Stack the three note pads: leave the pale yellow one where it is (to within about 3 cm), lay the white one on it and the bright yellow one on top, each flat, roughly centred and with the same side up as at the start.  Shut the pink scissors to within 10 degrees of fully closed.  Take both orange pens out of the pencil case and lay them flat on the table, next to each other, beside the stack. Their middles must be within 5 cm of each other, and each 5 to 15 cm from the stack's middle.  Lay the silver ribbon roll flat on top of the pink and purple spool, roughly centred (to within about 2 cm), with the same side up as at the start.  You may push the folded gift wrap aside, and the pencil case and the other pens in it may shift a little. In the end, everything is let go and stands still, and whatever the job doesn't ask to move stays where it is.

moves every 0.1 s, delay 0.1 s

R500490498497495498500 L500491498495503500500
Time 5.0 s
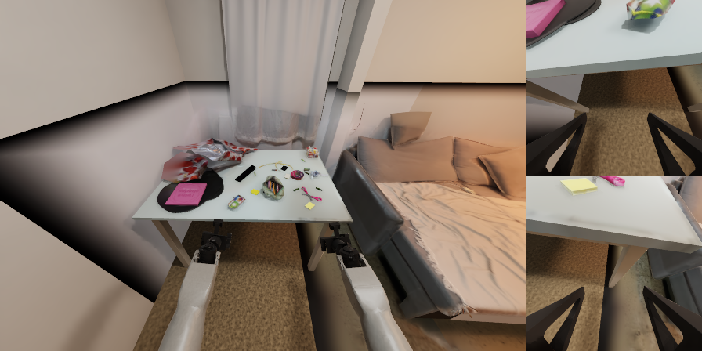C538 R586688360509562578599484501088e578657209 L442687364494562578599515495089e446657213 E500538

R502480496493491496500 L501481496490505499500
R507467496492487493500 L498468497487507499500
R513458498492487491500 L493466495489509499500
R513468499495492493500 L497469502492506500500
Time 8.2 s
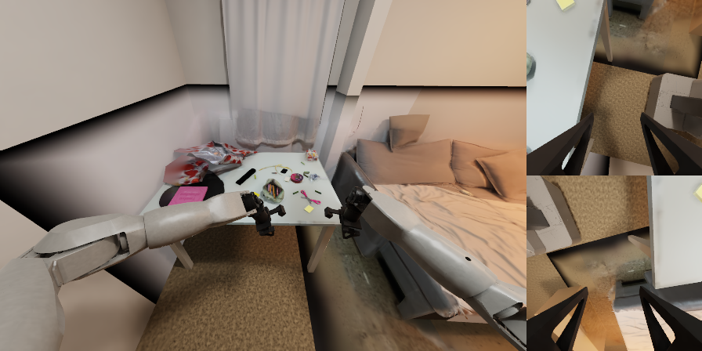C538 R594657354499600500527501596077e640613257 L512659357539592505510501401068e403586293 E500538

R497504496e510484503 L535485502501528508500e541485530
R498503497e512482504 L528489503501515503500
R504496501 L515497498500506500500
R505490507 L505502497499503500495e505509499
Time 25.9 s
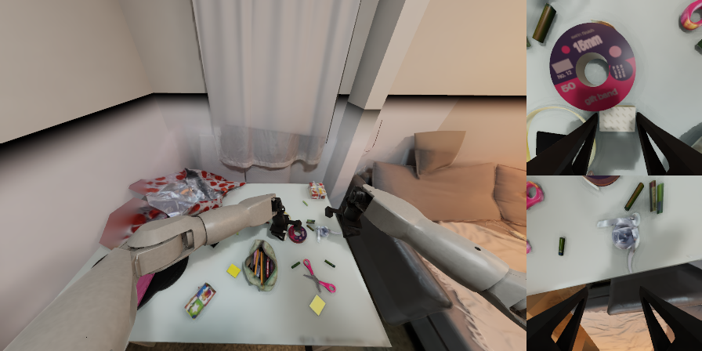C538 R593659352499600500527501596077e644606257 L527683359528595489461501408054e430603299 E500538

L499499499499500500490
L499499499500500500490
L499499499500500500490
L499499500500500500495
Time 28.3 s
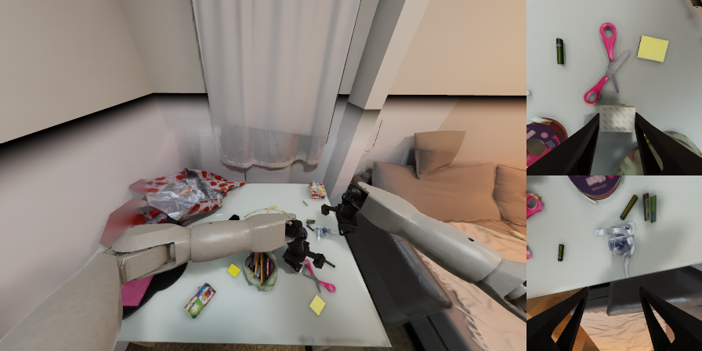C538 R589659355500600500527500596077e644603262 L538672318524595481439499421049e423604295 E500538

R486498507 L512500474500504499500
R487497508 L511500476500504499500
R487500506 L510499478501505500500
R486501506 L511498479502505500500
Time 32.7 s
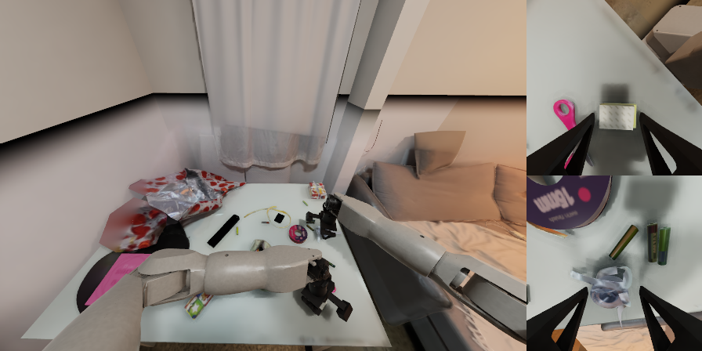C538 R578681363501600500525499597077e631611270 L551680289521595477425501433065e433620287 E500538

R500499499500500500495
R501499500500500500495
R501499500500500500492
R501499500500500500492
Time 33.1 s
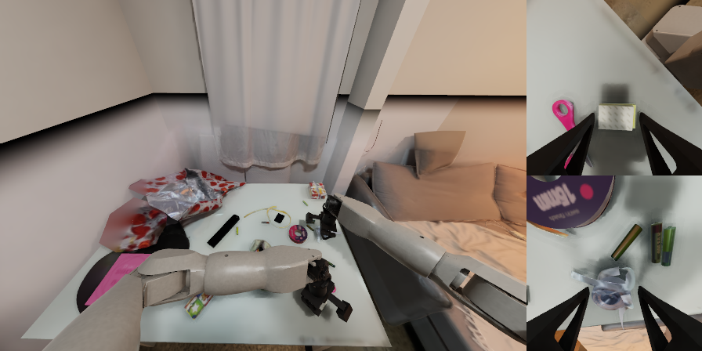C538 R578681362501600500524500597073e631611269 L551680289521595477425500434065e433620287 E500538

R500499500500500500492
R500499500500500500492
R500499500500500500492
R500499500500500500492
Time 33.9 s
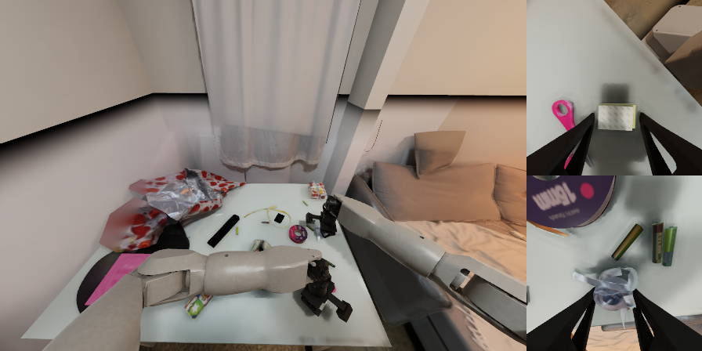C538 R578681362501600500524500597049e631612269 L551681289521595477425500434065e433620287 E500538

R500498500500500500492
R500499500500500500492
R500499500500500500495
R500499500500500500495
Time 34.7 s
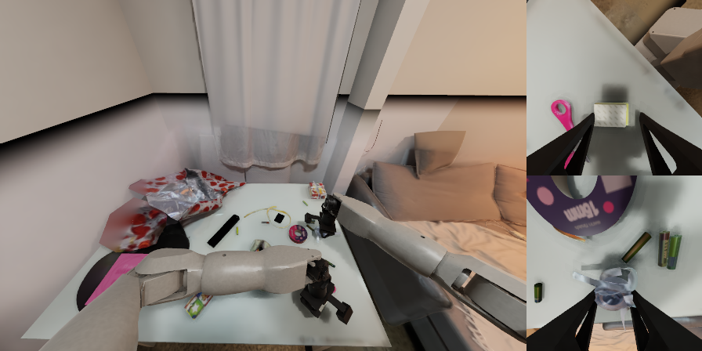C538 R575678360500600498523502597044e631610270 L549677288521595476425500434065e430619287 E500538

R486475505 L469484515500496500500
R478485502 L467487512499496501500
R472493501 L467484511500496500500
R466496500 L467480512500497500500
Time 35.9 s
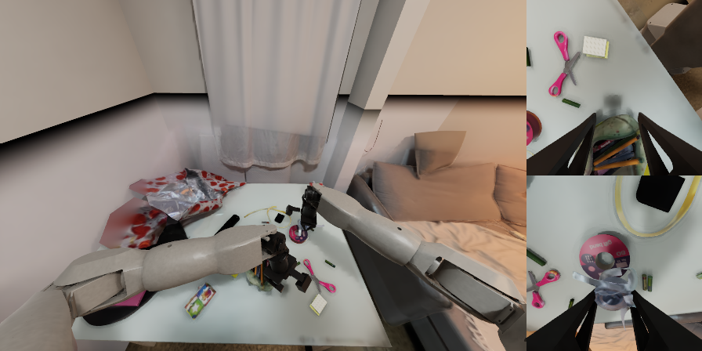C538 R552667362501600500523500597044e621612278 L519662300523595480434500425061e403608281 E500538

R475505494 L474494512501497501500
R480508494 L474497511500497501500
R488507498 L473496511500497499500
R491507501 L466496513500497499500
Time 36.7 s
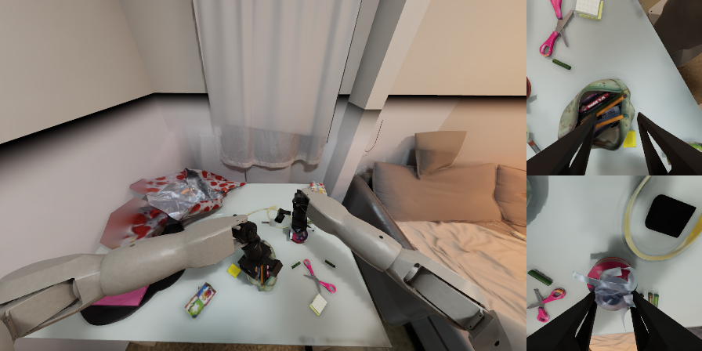C538 R542672361501600500524500597044e610621277 L497659309524595482439501421058e387600271 E500538

R498508499 L473500509499497501500
R498503499 L474502507499497501500
R499499501 L474501509500497499500
R499498502 L466501512500496499500
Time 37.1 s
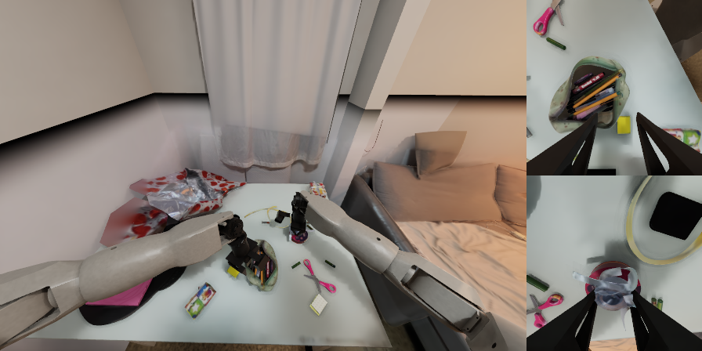C538 R542675361501600499524500597044e608622276 L487659313525595482442500419056e381597266 E500538

R499498502 L472501510499497501500
R499498501 L478510508500497501500
R499498500 L484516507500498499500
L484518506500497499500
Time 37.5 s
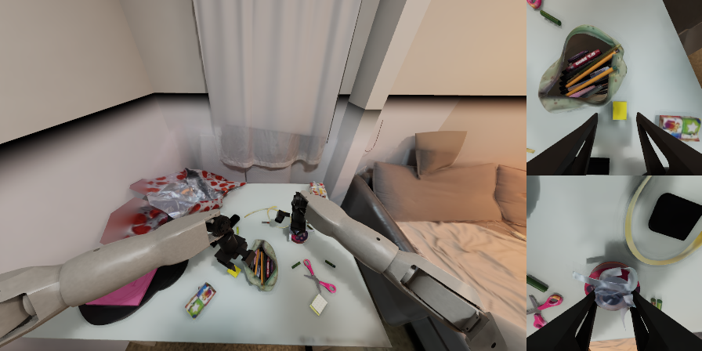C538 R542675361501600500524500597044e608622276 L476662317526595484445501417056e376595261 E500538

L482516505499497500500
L489508502
L496507501
Re503495502 L499508501
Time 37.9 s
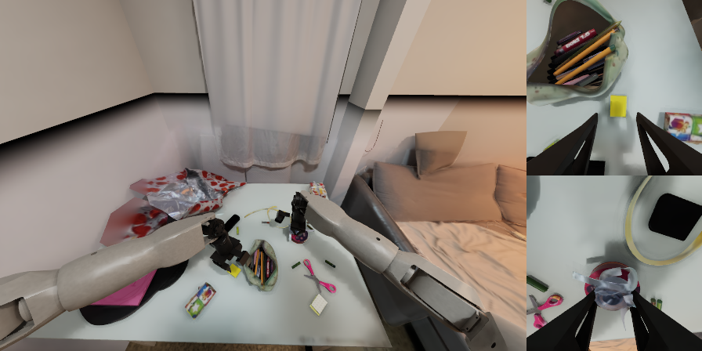C538 R542675361501600500524500597044e608622277 L471668318526595484447500415056e375595259 E500538

Re503495502 L499510501500499500500
R502498501 L499509501
R501498501 L500507501
R501498500 L500506501
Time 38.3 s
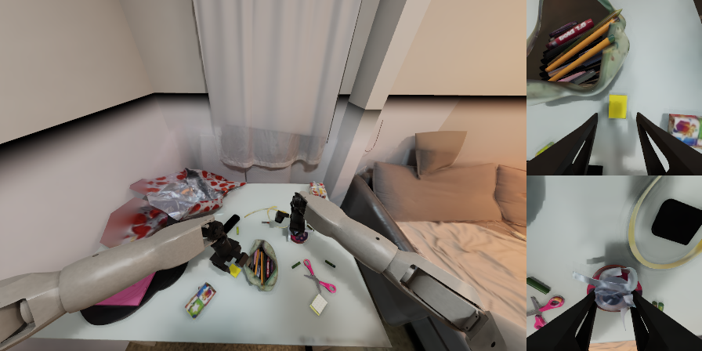C538 R540675360500600499523501597044e608622277 L470671319526595484448500414056e375596258 E500538

R501498501 L500507501
L500507501
L501504500
hold
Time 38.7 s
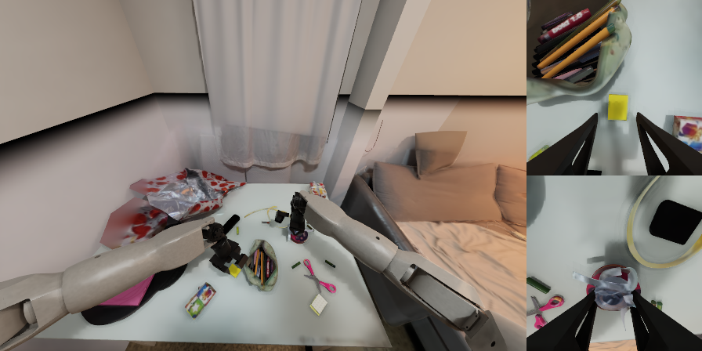C538 R540675361500600500523500597044e608622277 L469674319526595484448500414056e376597258 E500538

L502499501
L502498501
L502498501
L501498501
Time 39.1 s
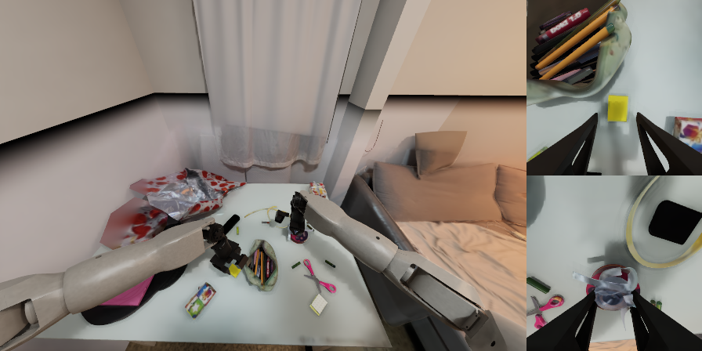C538 R540675361500600500524500597044e608622277 L469674319526595484448500414056e376597258 E500538

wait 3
R501501500 L500507500
R502502501 L500515499500502500500
R502502500 L500517498
L501515496499502500500
L501511498
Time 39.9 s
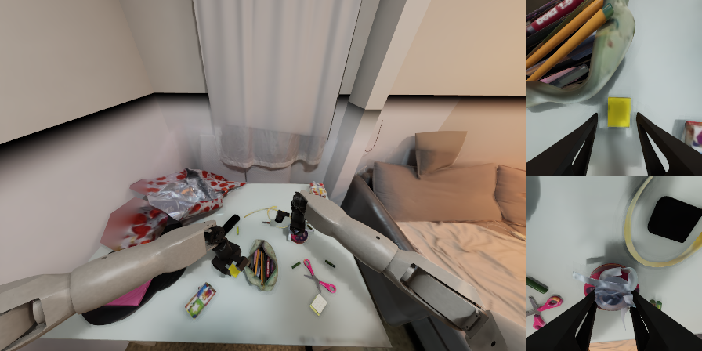C538 R541675361500600500524500597044e608622277 L469679319526595484447500415056e377598258 E500538

L500509499
R499500500500500500530 L500506499
R499500500500500500530 L500503498
R499499500500500500520
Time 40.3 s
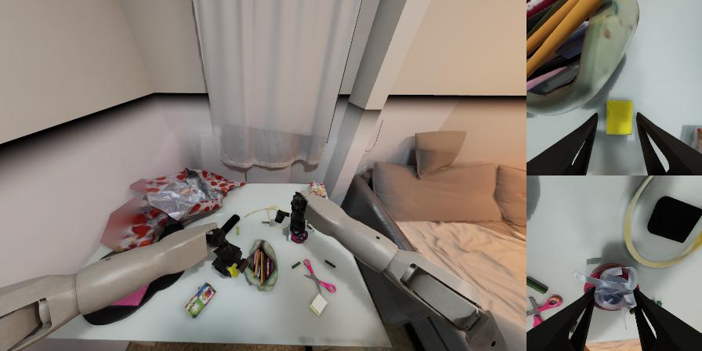C538 R541675362500600500524500597061e608622277 L469682319526595484446501416056e378600258 E500538

R499499500500500500505
hold
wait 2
L499499500500500500495
L499499500500500500495
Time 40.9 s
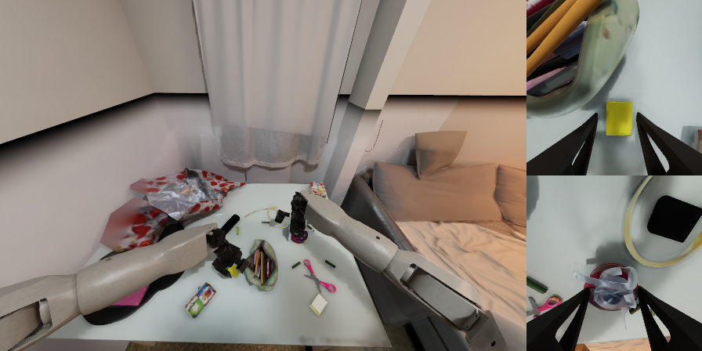C538 R541675362500600500524500597072e608622277 L470683319526595484446500416055e378600258 E500538

L500499500500500500492
L500499500500500500492
L500499500500500500492
L499499500500500500492
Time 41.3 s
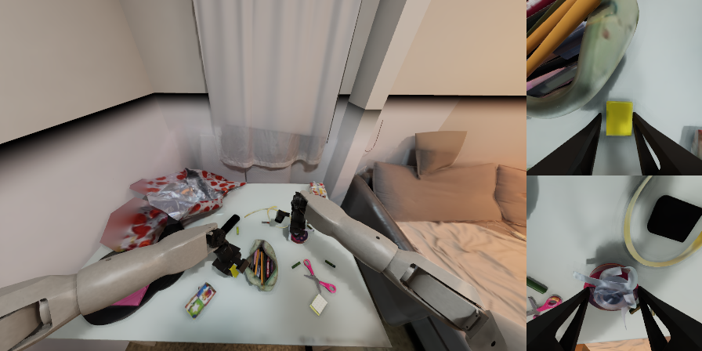C538 R541675362500600500524500597072e608622277 L470683319526595484446501416044e378600258 E500538

L500499500500500500492
L500499500500500500492
L500499500500500500492
L500499500500500500492
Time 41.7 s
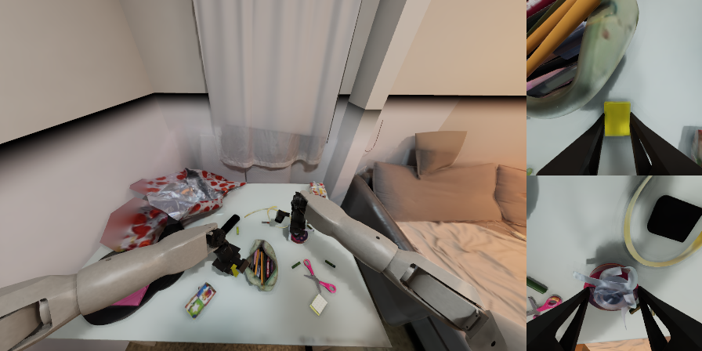C538 R541675362500600500524500597072e608622277 L470683319526595484446501416034e378600258 E500538

L500499500500500500495
L500499500500500500495
R500488500 L500487500500499500506
R500477500 L500475500500498500500
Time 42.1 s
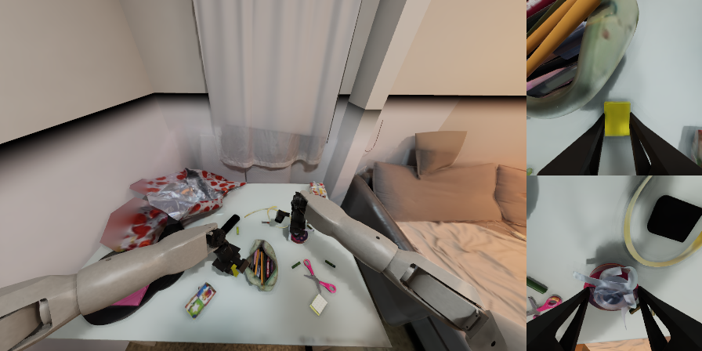C538 R541675361501600499524501597072e608622277 L470683318526595484446501416034e377600258 E500538

R500463500 L501458500500491500500
R502455501 L498447505501484500500
R515456496 L506450501501481500500
R530458493 L514460495500481501500
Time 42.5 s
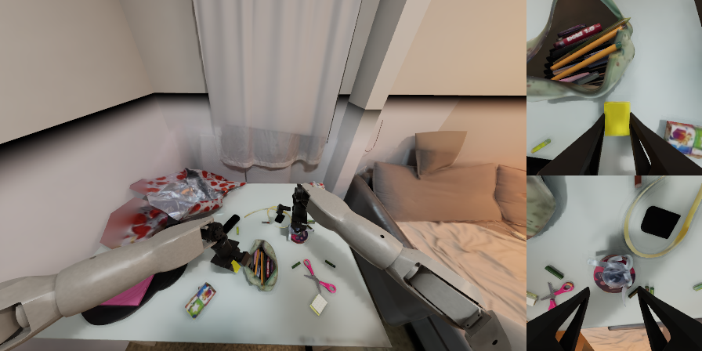C538 R541662360500600499523501597072e610620277 L471668318529595488459501409034e375596256 E500538

R541465490 L525475487499484500500
R541471491 L535485482499486499500e511509499
R536478492 L536493484499488499500e513519500
R528482493 L538499482499489499500
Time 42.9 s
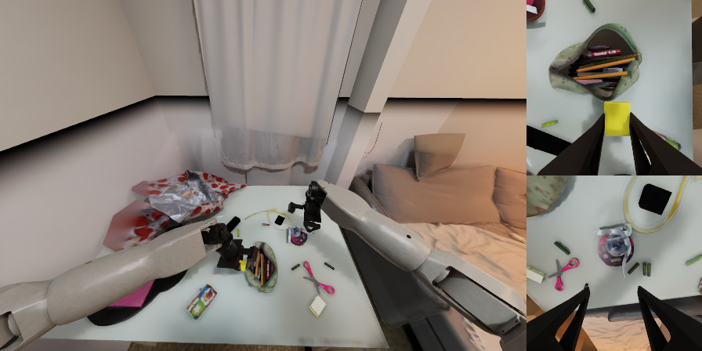C537 R555654359500600499523501597072e624613277 L480662317530595496483501401034e377597256 E500538

R523486493 L538500482499488499500
R520487493 L539498482499488499500
R512491496 L526497488499493499500
R506493497e509484498 L523497488498495495500
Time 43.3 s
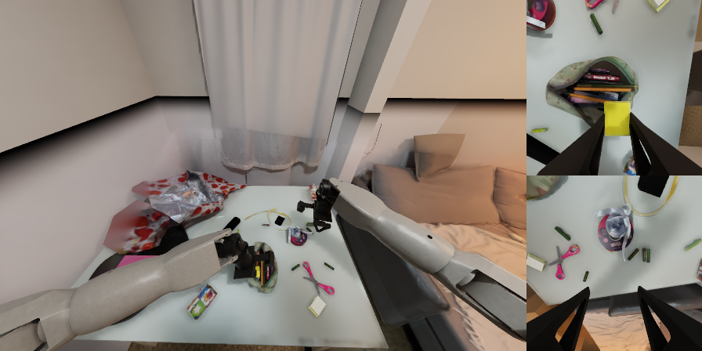C538 R558656353500600500525500597072e626615270 L489670308531595501499501400034e377611254 E500538

R501498497e506489501 L514494495499494500500
R500498498 L518494496501490504500e501409581
R500497501 L526491495501486505500e512407592
R500496502 L522490499502486506500e513414584
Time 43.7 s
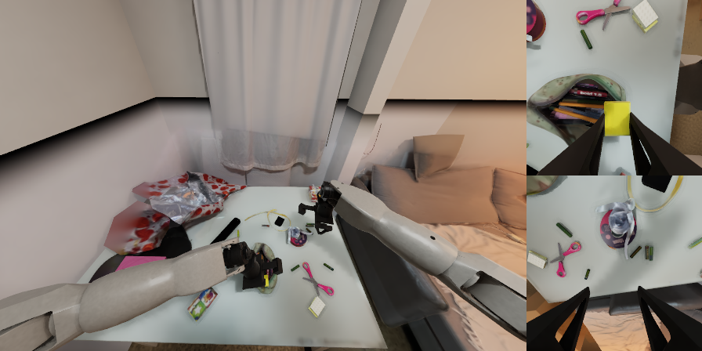C538 R559658352500600499524501597072e627614269 L496673303536593499502498400034e379610259 E500538

L528492494501481507500e522422585
L536496487500477507500e532436582
L541497483500473508500e540453576
L544501481500471510500e548476566
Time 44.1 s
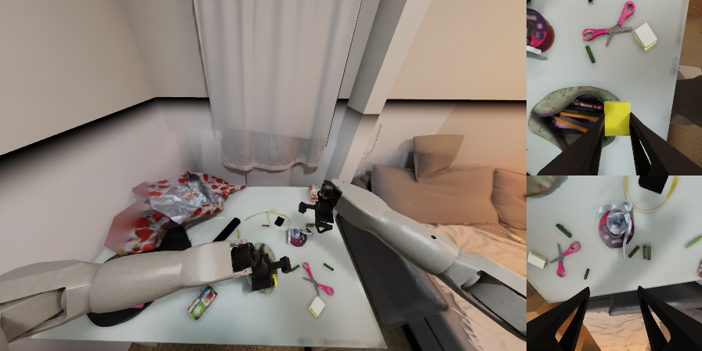C538 R559658352500600499524501597072e627614269 L504671302539592502510499400034e381603269 E500538

L546506477499470511500e554498554
L547511473498471511500e559514544
L549517469498471511500e563526536
L552522464497472510500e567535530
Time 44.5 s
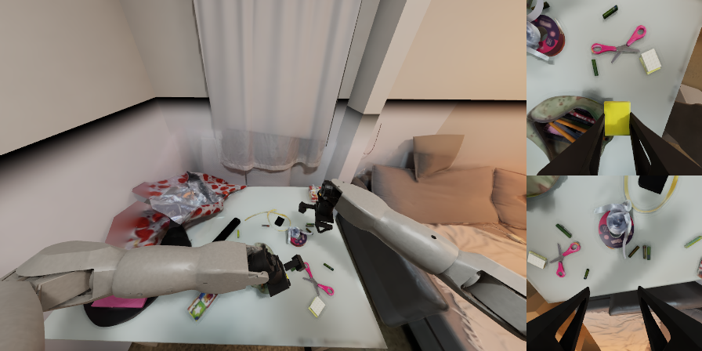C538 R559657352500600499524501597072e627614269 L515671301537592511529500404034e390602279 E500538

L553525464497473509500e570540524
L542521467496479508500e558530520
L540521468496481506500e556527517
L538517473497485503500e557492537
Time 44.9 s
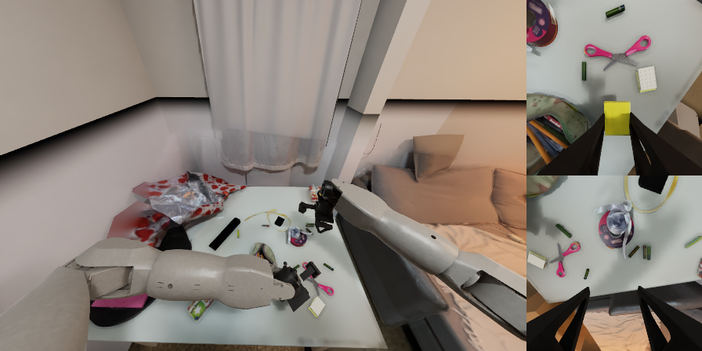C538 R559657352500600499524501597072e627614269 L527677294528594518551501414034e405608286 E500538

L533512482499489501500e553471545
L526504495501491501500e541470532
L521496509504492500500e529478514
R500498498e500475496 L515497503503496500500
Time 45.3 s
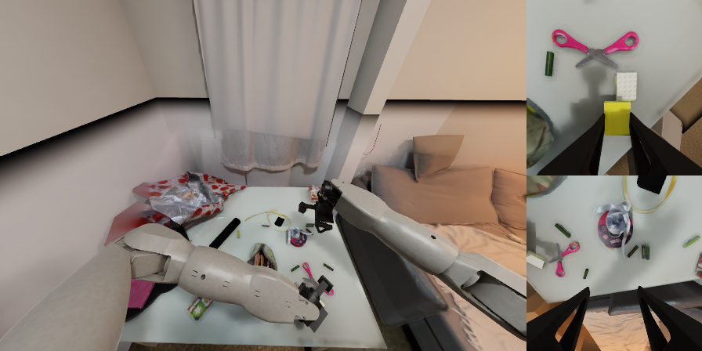C538 R566653356501600501524499597072e634608273 L544679290524595519564499423034e427602297 E500538

R499499497e503478498 L509500493500498501500
R501497499 L506503491498497501500
R502496505 L506502495499497501500
R501503502 L508501498
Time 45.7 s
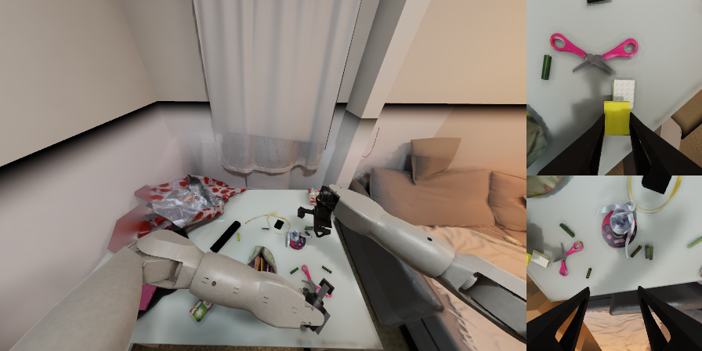C538 R565659355500600499524501597072e633610272 L547688289523595520567500425034e431608295 E500538

R500504498 L508500497501498500500
R498506496e501487498 L508501496500498500500
R499505498e502487499 L505500497e506498495
R502498500 L503497497
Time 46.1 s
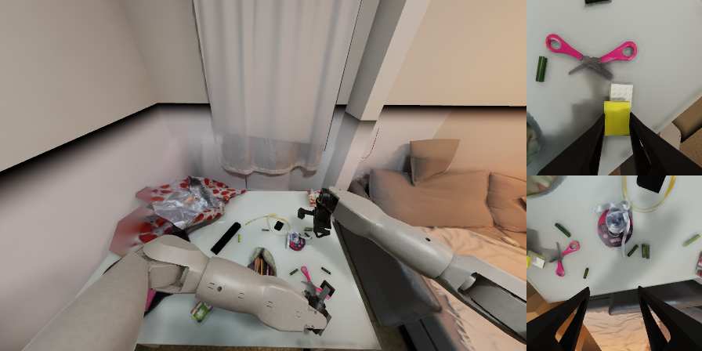C538 R564665353501600499524500597072e632612269 L547694287522595521568500427034e432613292 E500538

R501496503 L502495498
L502496501
R500502500 L502497501
R500502499 L502497501
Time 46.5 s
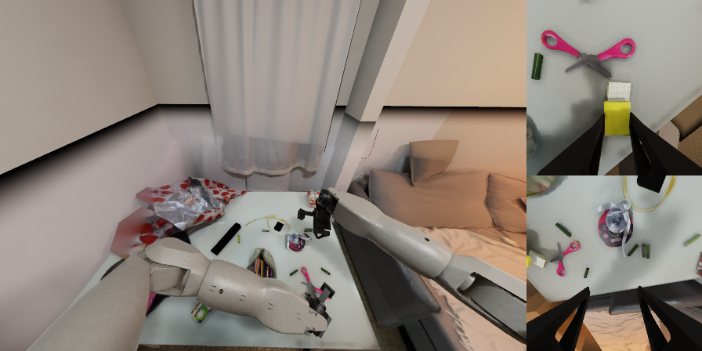C538 R564666353500600500524500597072e632612269 L547696286522595521568500427034e432614291 E500538

L501497501
L501498501
hold
hold
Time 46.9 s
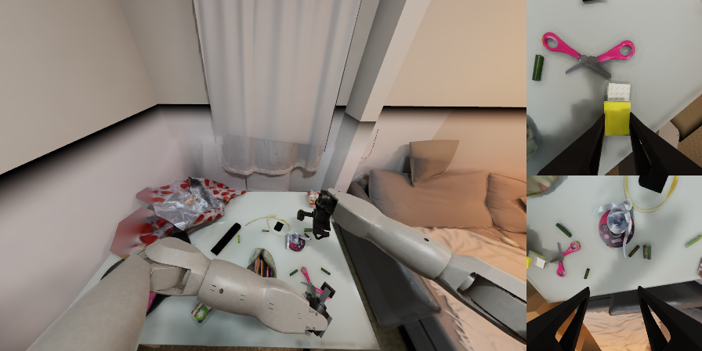C538 R564666353500600500524500597072e632612269 L548696286522595521568500427034e433614291 E500538

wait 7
L507502505500501500500
L514505511500502500500
L512507510e505520484
L506506506e498526476
L499510496e493528472
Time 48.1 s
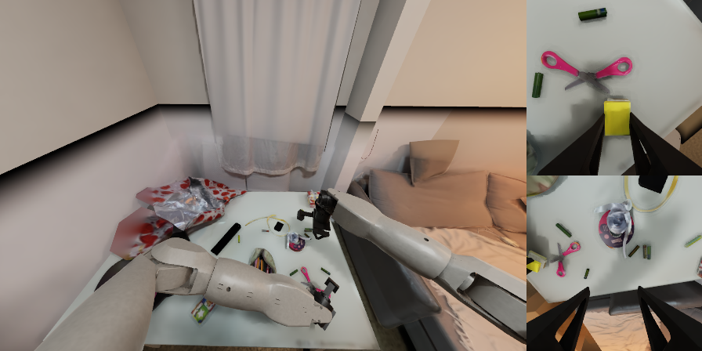C538 R564666353500600500524500597072e632612269 L553696290524595521567500426034e436615291 E500538

L490519487497500502500
L493511493498500502526
L497501501500500501526e498505493
L498498506501500501517e498503495
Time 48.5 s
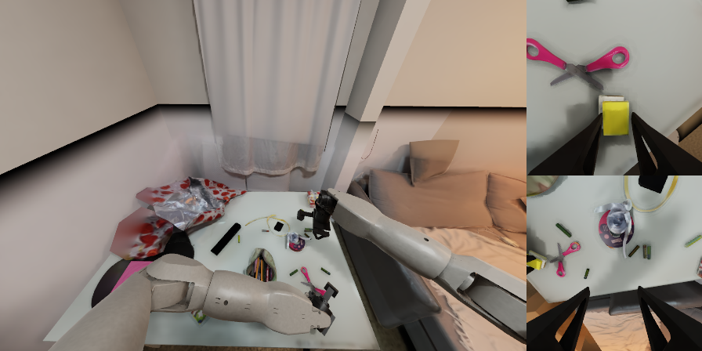C538 R564666353500600500524500597072e632612269 L553700288524595520567498426049e434624283 E500538

L498501501
L495505495
L496503497
L498500500
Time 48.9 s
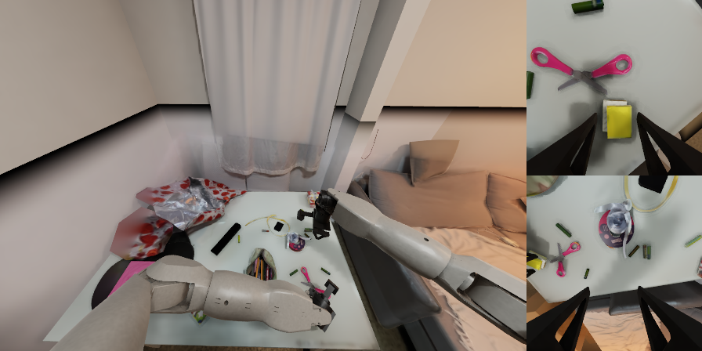C538 R564666353500600500524500597072e632612269 L553699289524595521567499426058e434624283 E500538

L495489502500498500500
L492479503499497500500
L482476511498493499495e485466524
L473475524499490498495e476466519
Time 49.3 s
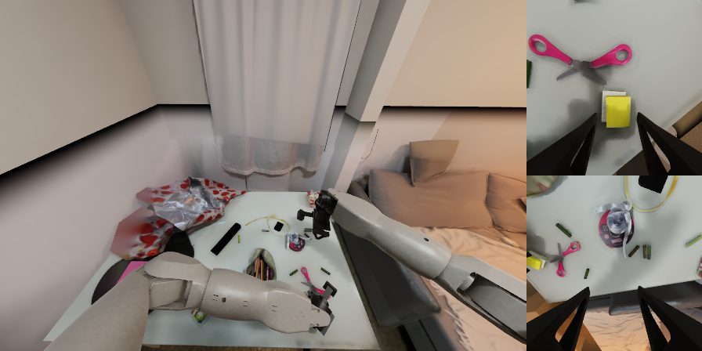C538 R564666353500600500524500597072e632612269 L551698287523596518568498427058e433622284 E500538

L468477530499488498492e468474507
L464485523497487499492
L464489513495488500492
L466485515496488499492
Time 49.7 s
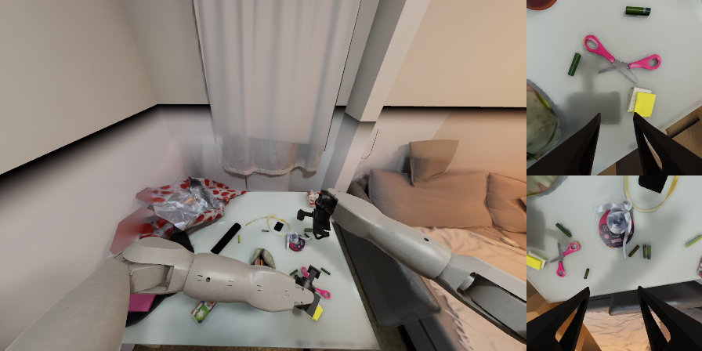C538 R564666353500600500524500597072e632612269 L538690295522596517580493440046e422611289 E500538

L477487515499492499495e477489494
L476490517499491499492
L471492515497489498492
L467491515496488498493e468496480
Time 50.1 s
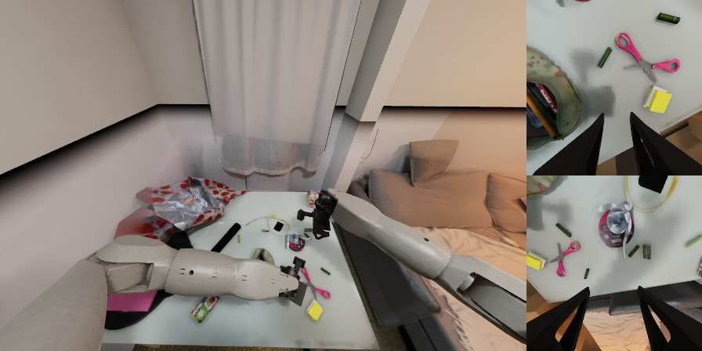C538 R564666353500600500524500597072e632612269 L529687300521596516586490449037e413607288 E500538

L474494513498492500500e477499484
L473500510497491500494
L472502508495490499495
L466499515496488498500e474502475
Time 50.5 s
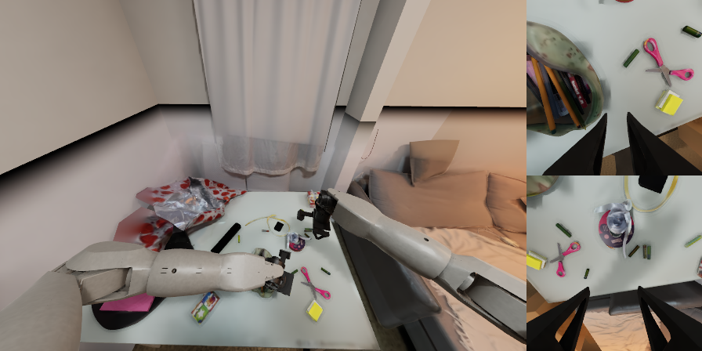C538 R564666353500600500524500597072e632612269 L518685305521597514592486463027e403605281 E500538

L472500514498491500500e480504478
L471506508497492500495
L472508504495492500495
L473502510496491499500
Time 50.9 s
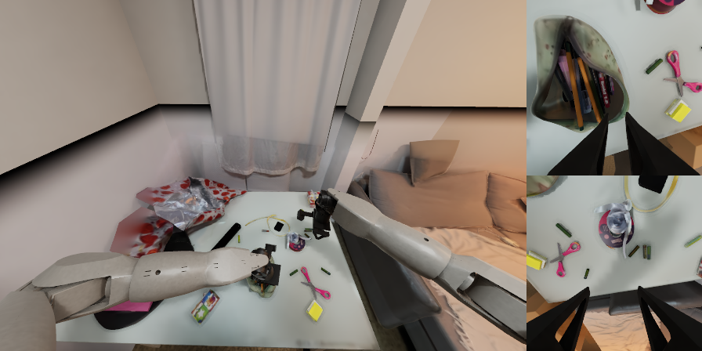C538 R564666353500600500524500597072e632612269 L507685310521597512596483476023e395605275 E500538

L473501514498491500500
L484500510499494500500e491499490
L489499506499496499500e494501491
L490501503498496499500
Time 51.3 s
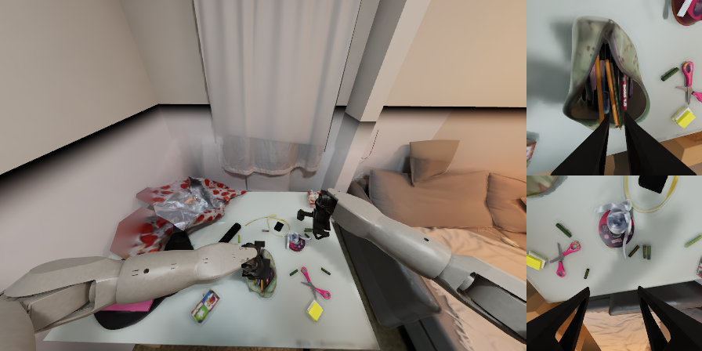C538 R564666353500600500524500597072e632612269 L499685315520597511597482487021e390603271 E500538

L489502502498496500500
L488501504499497500500
L491499505500497500500
L492499505499497500500
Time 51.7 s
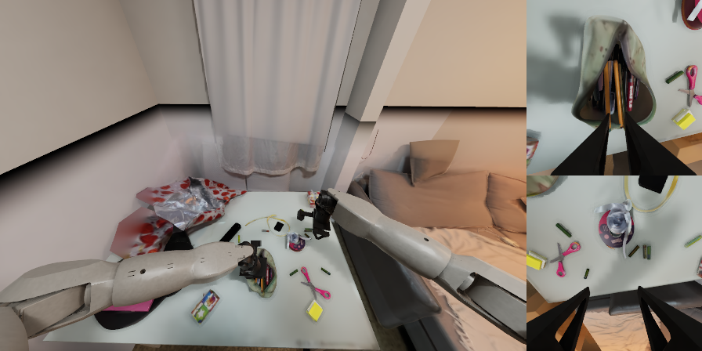C538 R564666353500600500524500597072e632612269 L495686316520597510598481491021e389603269 E500538

L493500504499497500500
L493500504499497499500
L494499503
L496499502
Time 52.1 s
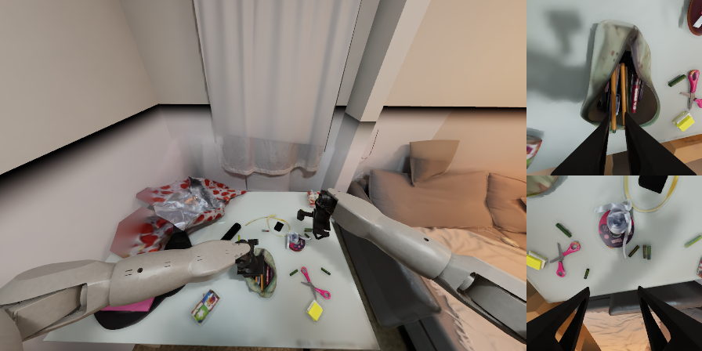C538 R564666353500600500524500597072e632612269 L493686317521597509598480494021e388603268 E500538

L499499501
L501498501
L501498501
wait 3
L501505500
L502512499
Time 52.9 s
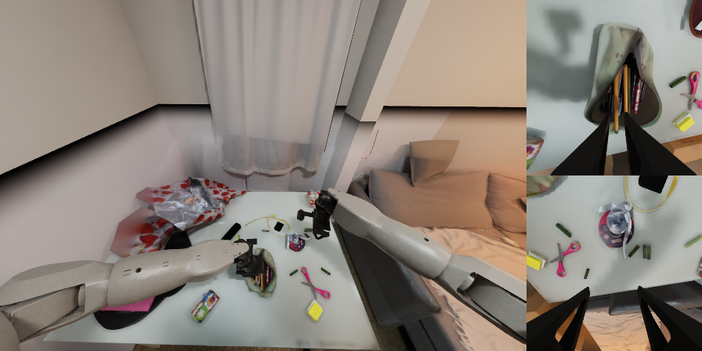C538 R564666353500600500524500597072e632612269 L492687317521597509598480495021e387603268 E500538

L502514499
L504511498
L504509499
L503508501
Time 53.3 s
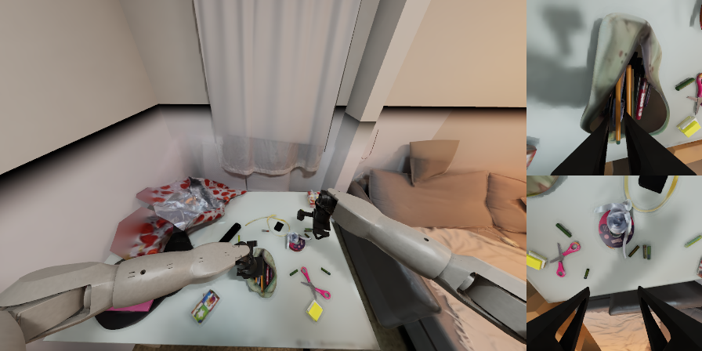C538 R564666353500600500524500597072e632612269 L493691317521597509598479496021e389604268 E500538

L501505500501500501494
L501501499500500501494
L501500499500500500489
L501499500500500500491
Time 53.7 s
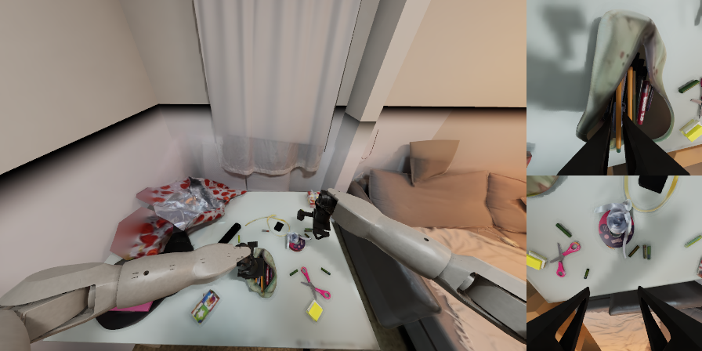C538 R564666353500600500524500597072e632612269 L493693318520597509598480496013e389605268 E500538

L501499500500500500493
L501499499500500500495
L501499499500500500495
L500499500500500500495
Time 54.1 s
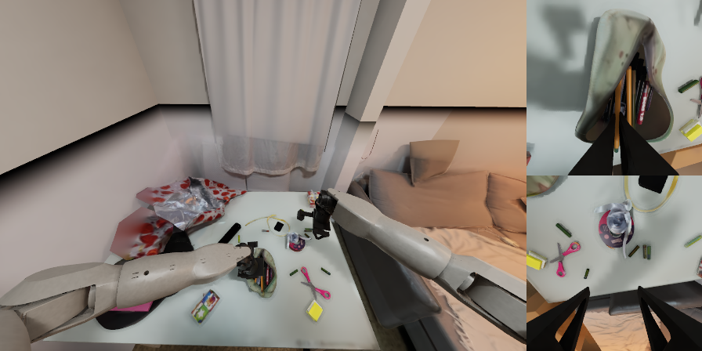C538 R564666353500600500524500597072e632612269 L493693318521597509598480496005e389605268 E500538

L500491495500500500504
L499482490
L499473484500505500500
L496471483500509500500
